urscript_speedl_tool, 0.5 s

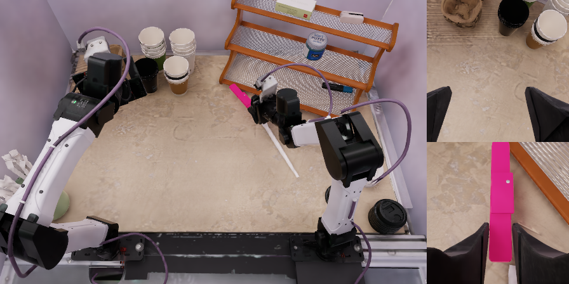R 133 901 634, -50 39 77, 84 -1 55, 25. L -248 676 528, -18 54 82, 94 -14 30, 86. Camera 971, 0 88 48, 100 0 0

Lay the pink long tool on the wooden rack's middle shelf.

speedl(in_tool([0.207, -0.008, -0.081, -0.44, -0.01, 0.18]), a=5) # right
rq_move(255) # right
speedl(in_tool([0.000, 0.000, 0.000, 0.00, 0.00, 0.00]), a=5) # left
rq_move(0) # left
